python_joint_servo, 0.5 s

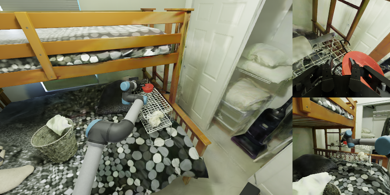R joints -164 -33 38 -158 -106 -12, 949 341 418, 89 -3 -45, 12 -94 32, 41. Camera 29 -232 1075, 70 40 -60, 49 -87 0
arm.servo_j([-2.862, -0.568, 0.672, -2.763, -1.854, -0.215])
arm.gripper.move(0.041)

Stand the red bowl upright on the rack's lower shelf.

arm.servo_j([-2.869, -0.553, 0.664, -2.777, -1.850, -0.215])
arm.gripper.move(0.000)
